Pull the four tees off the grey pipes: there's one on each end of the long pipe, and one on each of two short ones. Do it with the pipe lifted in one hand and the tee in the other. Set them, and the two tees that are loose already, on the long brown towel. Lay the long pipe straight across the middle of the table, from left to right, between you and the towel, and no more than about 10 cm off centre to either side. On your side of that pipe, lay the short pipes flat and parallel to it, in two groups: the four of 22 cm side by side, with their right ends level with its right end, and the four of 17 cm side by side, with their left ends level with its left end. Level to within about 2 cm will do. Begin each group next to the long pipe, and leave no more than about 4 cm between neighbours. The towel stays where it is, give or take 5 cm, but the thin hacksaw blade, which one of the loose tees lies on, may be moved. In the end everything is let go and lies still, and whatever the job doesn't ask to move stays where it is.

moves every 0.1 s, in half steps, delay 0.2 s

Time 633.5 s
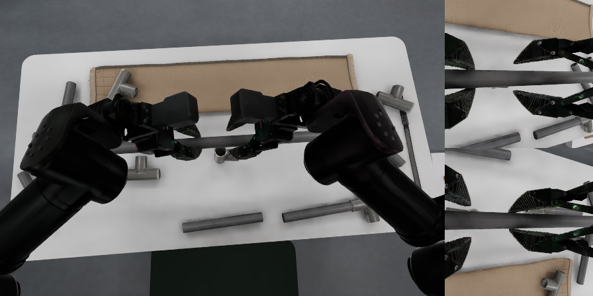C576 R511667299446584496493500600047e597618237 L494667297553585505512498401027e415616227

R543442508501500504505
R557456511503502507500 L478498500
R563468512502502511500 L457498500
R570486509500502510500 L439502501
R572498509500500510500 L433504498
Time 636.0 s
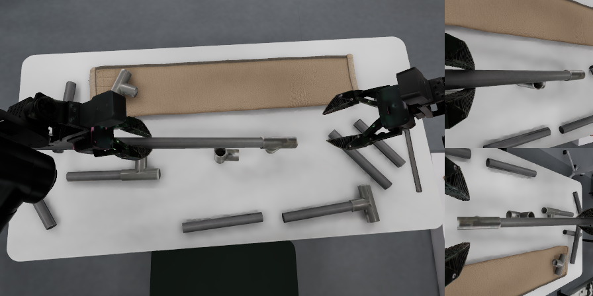C576 R565658305428569495494501600060e622612223 L466667297554584504511498401026e402611216

hold
hold
hold
R500518502
R496538501
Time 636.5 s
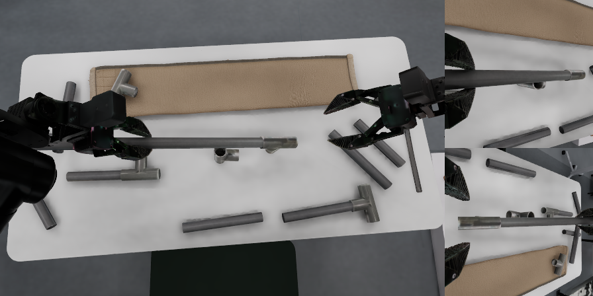C576 R564658305428569495494501600060e622612223 L466667297553584504511498401026e402611216

R492558499
R491566496500498500500
R493568497
R494562497
R494544497
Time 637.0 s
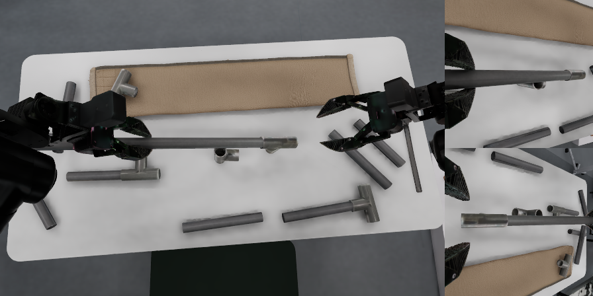C576 R563669306428569495493499600060e619615224 L466667297553584504511498401026e402611216

R496534499
R496532499500498502500
R496530499
R496526499
R498514498
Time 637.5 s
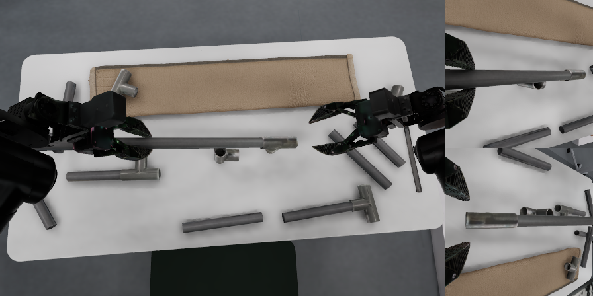C576 R562679306427569495492499600060e616618225 L466667297553584504511498401026e402611216

R498510500
R498514500
R498516500
R498516500
R498516500
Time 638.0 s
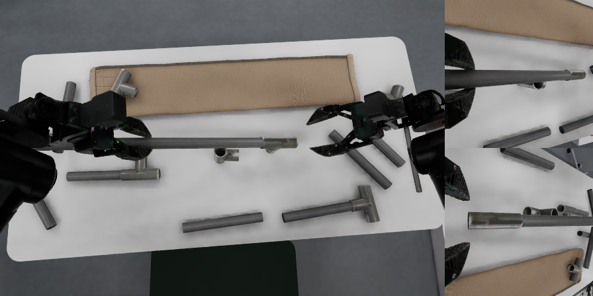C576 R562682306427568495492500600060e614619226 L466667297553584504511498401026e402611216

R498510500
R498504500
hold
hold
R482516497
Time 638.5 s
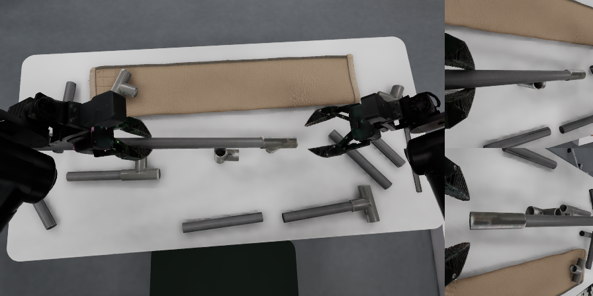C576 R562685306427568494492500600060e612621226 L466667297553584504511498401026e402611216

R466530496500498498500
R461536491
R463534491
R471530493
R475526493
R489514496500500500460
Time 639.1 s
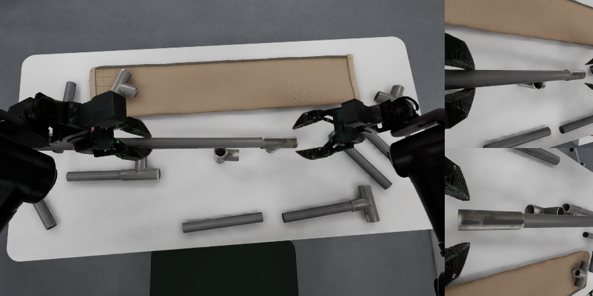C576 R554691305428569494492499600060e609623227 L466667297553584504511498401026e402611216

R496506497500498500460
R500502498500498500460
R500500498500500500466
R500500498500500500469
R500500500500500500469
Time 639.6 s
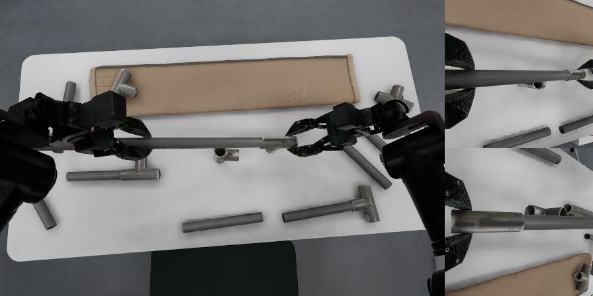C576 R552694305428569494491499600032e607624227 L466667297553584504511498401026e402611216

R500500500500500500469
L494498499
L488496500
L476492498
L468490498
R506502501 L464490499
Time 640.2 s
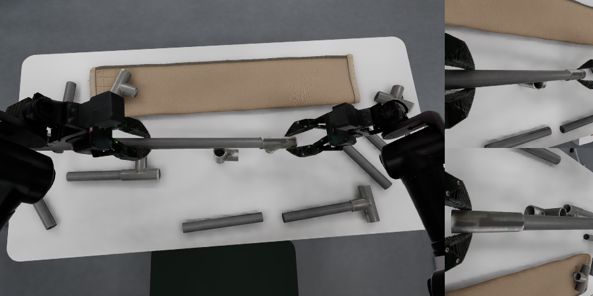C576 R551693305428569494491499600032e607624227 L465666296554584504511498401026e401611215

R512504500 L463490501
R516508501 L463490503
R520510502 L465492504
R514506501 L473494505
L486494501
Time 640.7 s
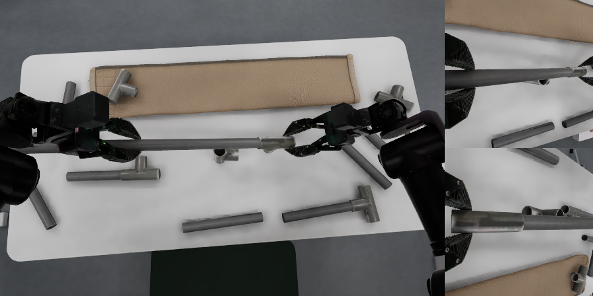C576 R551693305428569494491499600032e607624227 L459665295554584503510497401026e399609213

L486494499
L486494499
L492494501
L498496502
hold
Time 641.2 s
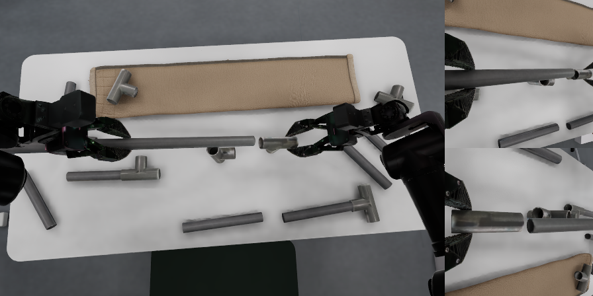C576 R552694305428569494491499600032e608624227 L455664295553585504511497401026e398608212

hold
L502496500
hold
hold
hold
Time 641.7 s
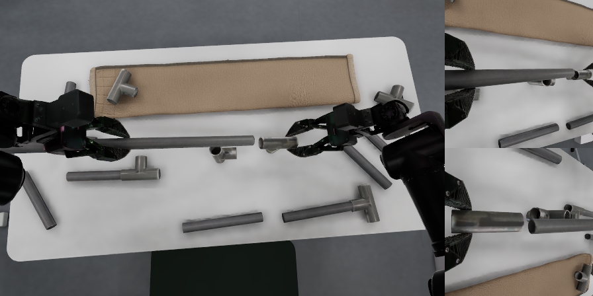C576 R552694305428569494491499600032e608624227 L455663296553584504511498401026e397608211

hold
hold
hold
hold
R501486516500516498490
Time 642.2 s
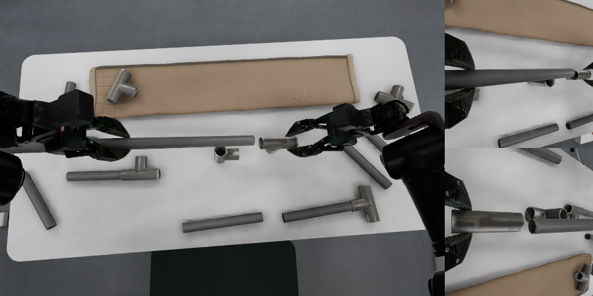C576 R552694305428569494491499600032e608624226 L455663296553584504511498401026e397608211

R504474531501530494490
R507466538501534492490 L517508505502502498490
R505468540501536492490 L535514511505502495490
R506472542501536492490 L554522514507502493490
R506476544501536492490 L560526515508502491490
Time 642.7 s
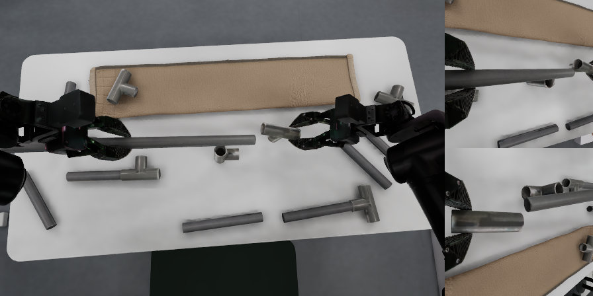C576 R554689313432573512516499599032e613623223 L457664297555584505511500401026e399609212

R505480548499538492490 L565526514508502491490
R505482548499536492490 L562528516508502491490
R503486549499536492490 L562526516508502491490
R506488554499538494490 L565528514508502491490
R506490554499538494490 L565528514508504491490
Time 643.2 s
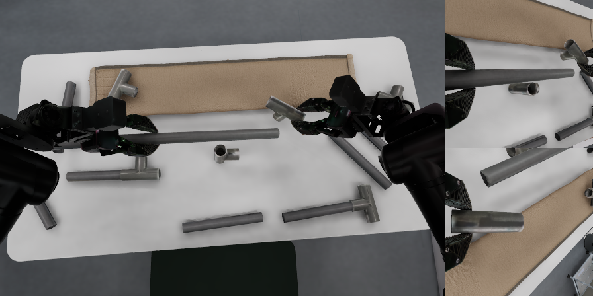C576 R556686323445578530546498589032e612624223 L471670301560579510510506401026e403615214

R508492554497538493490 L565528514508504491490
R508494554497538493490 L562528516508502491490
R508494556497538493490 L565528514508502491490
R508496554495538495490 L565530512508504491490
R510496555495538495490 L565532512508504491490
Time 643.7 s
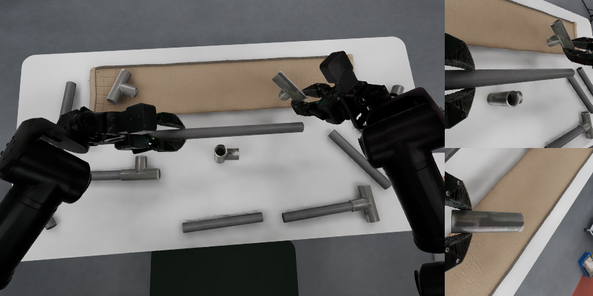C576 R559685336463582544573496568032e601625230 L486676305566574516509513401026e411623216

R512504553495540495490 L557540513508504491490
R509512549493540495490 L551548510508504491490
R504526531494528499490 L540558505505504493490
R502530521496518499490 L532562502505504493490
R509524508498510498490 L518542501503502494490
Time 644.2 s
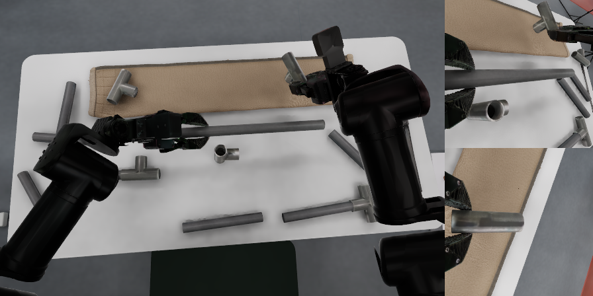C576 R561688349484585550592495539032e583621240 L501686309573566519506521402026e420629218

R500516502 L509540498
R503514505 L506538501
R504518499e507492503 L506538499
R504510499e511490504 L505532497
R510500502 L504526499
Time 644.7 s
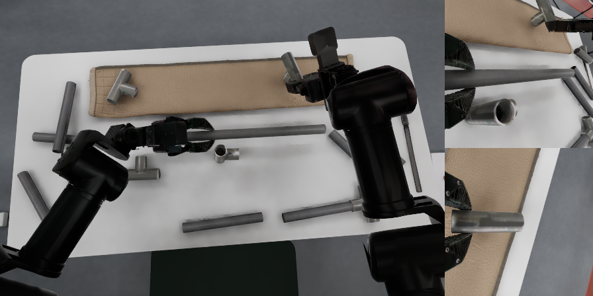C576 R560694350485586549594496535032e578619242 L503697310574564519506522403026e425633218

R506498503 L504524499
R504498503 L506520499
R504498503 L506512499
R504498503 L506510499
L506512499
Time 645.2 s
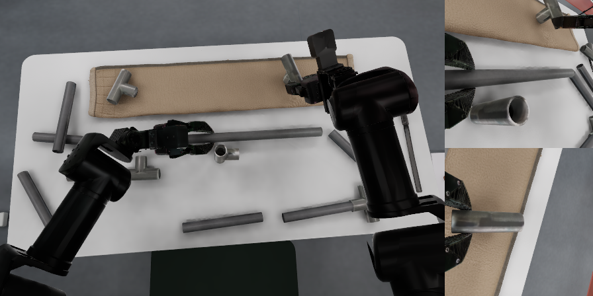C576 R561694350486586549594495535032e580618242 L502702310574564519506522403026e427634219

Re509490504 L504514499
Re511490504 L504510499
R508500501500500498521 L504504501502500500514
R498500500500500502521 L506500501502500500513
R494500497500500502519 L507500497500500500512
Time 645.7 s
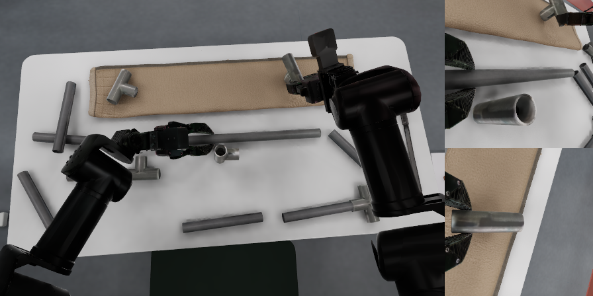C576 R562694351487586550594494535032e581617243 L502704310574564520506522403026e429634219

R498502498498500502509 L503504496500500500505
L502504498
hold
hold
hold
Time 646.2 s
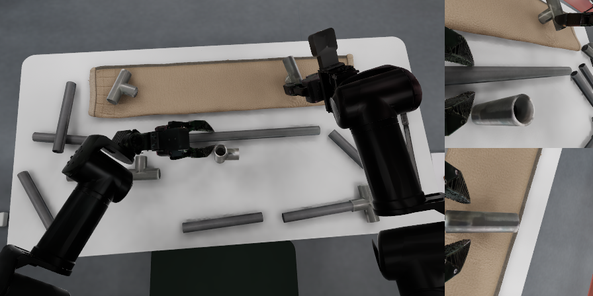C576 R562694350486586549594495535052e581617243 L503704310574564520506523403038e429634219

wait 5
R500490498
R501480496
R501462492
R504452489
R517454475502496500500 L496494497
